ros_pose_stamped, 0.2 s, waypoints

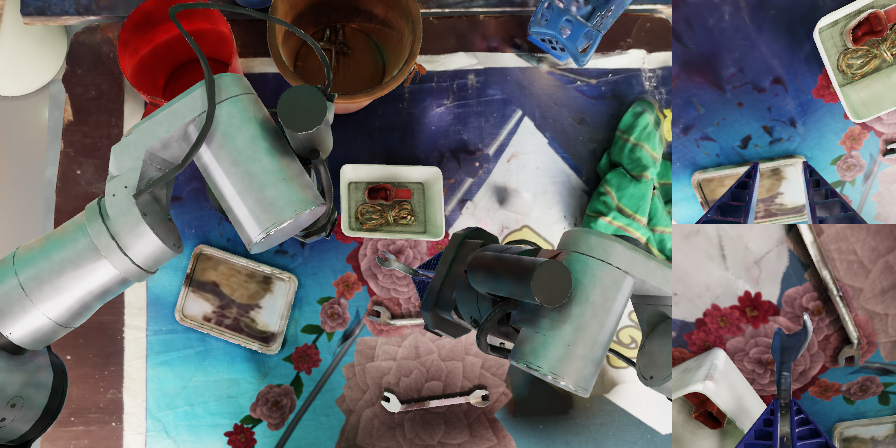R 309 -151 76, 11 20 -97, -88 48 0, 9. L 390 1 109, 0 -10 -99, -48 -87 9, 31. Camera 302 -20 848, 10 -4 -99, -8 -100 4
right_pose: {position: {x: 0.3086, y: -0.1515, z: 0.0761}, orientation: {x: -0.504, y: 0.856, z: 0.060, w: 0.099}}
right_gripper: {position: 0.0090}
left_pose: {position: {x: 0.3905, y: 0.0009, z: 0.1094}, orientation: {x: 0.967, y: -0.248, z: 0.014, w: 0.049}}
left_gripper: {position: 0.0312}

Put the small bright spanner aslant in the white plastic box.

right_pose: {position: {x: 0.3689, y: -0.1384, z: 0.0904}, orientation: {x: -0.483, y: 0.867, z: 0.059, w: 0.105}}
right_gripper: {position: 0.0000}
left_pose: {position: {x: 0.3905, y: 0.0011, z: 0.1108}, orientation: {x: 0.967, y: -0.250, z: 0.014, w: 0.049}}
left_gripper: {position: 0.0311}
